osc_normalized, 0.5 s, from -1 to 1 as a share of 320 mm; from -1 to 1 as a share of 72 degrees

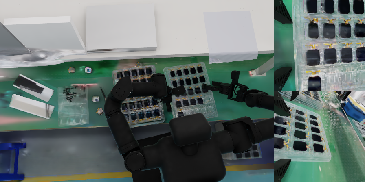R 369 -321 47, 56 55 -62, 14 -80 -58, 108. L 320 -64 4, 0 -21 -98, -99 12 -2, 108. Camera 20 222 1492, 27 -6 -96, -22 -98 0

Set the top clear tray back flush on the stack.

[-0.001, 0.013, -0.017, 0.000, 0.000, 0.000, -1.00, -0.003, -0.005, -0.040, -0.001, 0.002, 0.001, -1.00]
